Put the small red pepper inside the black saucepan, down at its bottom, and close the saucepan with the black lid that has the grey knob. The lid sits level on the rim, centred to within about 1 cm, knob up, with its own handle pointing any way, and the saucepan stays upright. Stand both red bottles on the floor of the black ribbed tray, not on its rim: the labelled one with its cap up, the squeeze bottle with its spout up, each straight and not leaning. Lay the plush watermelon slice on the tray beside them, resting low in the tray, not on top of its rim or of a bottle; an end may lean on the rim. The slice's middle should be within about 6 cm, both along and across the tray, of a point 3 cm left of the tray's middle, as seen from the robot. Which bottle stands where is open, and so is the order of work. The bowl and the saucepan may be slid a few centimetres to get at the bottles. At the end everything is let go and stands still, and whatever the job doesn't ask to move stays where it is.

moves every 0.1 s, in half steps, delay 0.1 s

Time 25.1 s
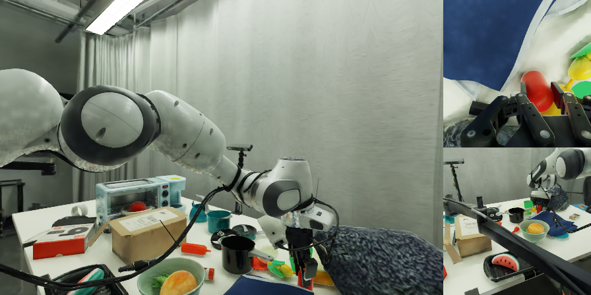C502 R559599405514598510490492599040e452500339

R483392510
R479408502
R475434491497498507490
R477468483497498507490
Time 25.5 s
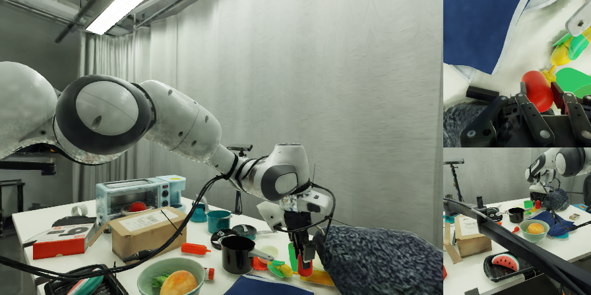C502 R560588409517598512490490599040e450496339

R481490479495500507490
R481500479495498507490
R481498479495498507490
R484494482495498507490
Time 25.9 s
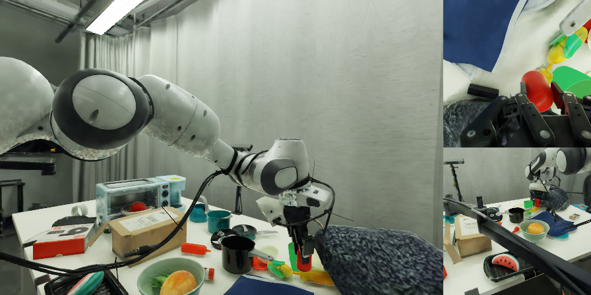C502 R559586409516598511490490599040e450495339

R487490485
R491490490
R496494494
hold
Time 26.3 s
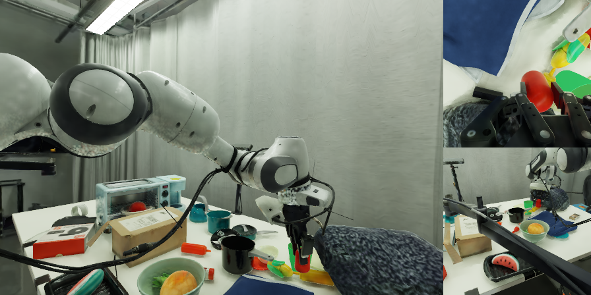C502 R558585407514599509490492599040e449493338

hold
R500504504
R502502505
R503502503
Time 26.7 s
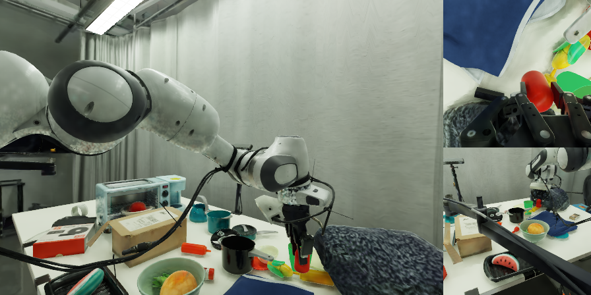C502 R557585406514599509490492599040e449493338

R504500502
R505500502
R505500502
R505500502
R503500503
R485478515498484499490
R466456529496468500490
R443446540495456502490
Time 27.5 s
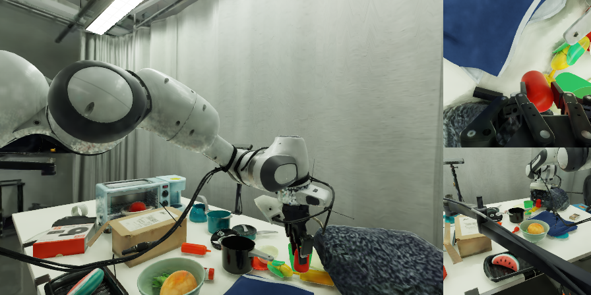C502 R556585407513599509486493599040e449492338

R426442544491450505490
R439458530494464504490
R433468527492462503490
R429478528489458504490
